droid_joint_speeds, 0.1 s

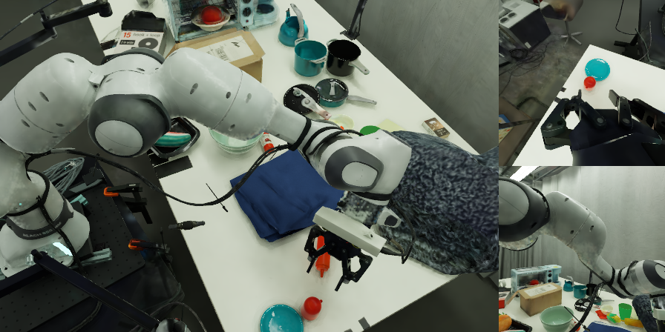R joints -18 51 -12 -72 -23 101 -46, 529 -410 98, -53 -33 -78, -48 88 -5, 66. Camera 255 -604 929, 25 53 -81, 91 -42 0

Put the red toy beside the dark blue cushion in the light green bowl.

[-0.01, 0.09, -0.01, 0.07, -0.02, -0.02, -0.01, 0.24]
